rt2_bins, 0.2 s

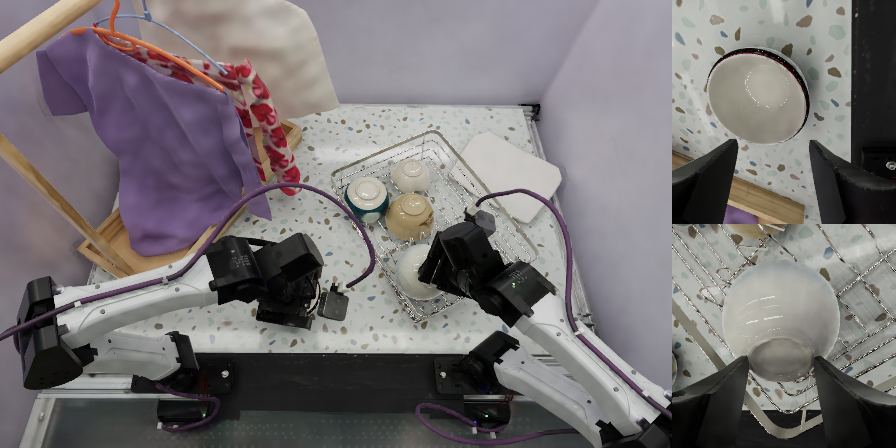R 179 -203 137, 63 11 -77, -20 -93 -29, 56. L 121 91 147, 15 -32 -94, -96 17 -21, 60. Camera -164 0 952, 48 0 -87, 0 -100 0

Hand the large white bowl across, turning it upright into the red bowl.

0 129 129 150 129 128 128 210 131 121 136 105 132 132 76
